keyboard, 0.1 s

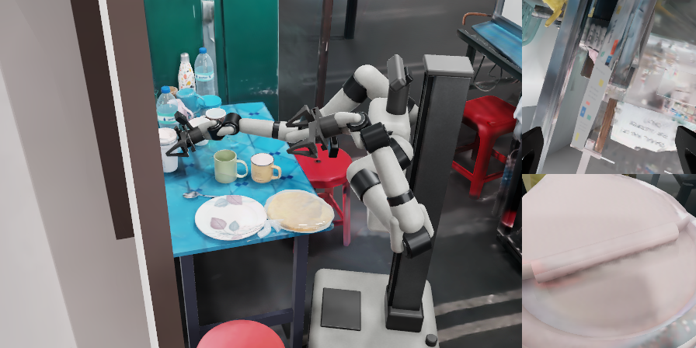R -337 1101 1777, -91 32 -24, -25 1 97, 83. L 79 789 1324, -91 39 13, 0 31 -95, 89. Camera 1199, 0 56 83, 100 0 0

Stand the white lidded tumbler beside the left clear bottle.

R> f2 x7
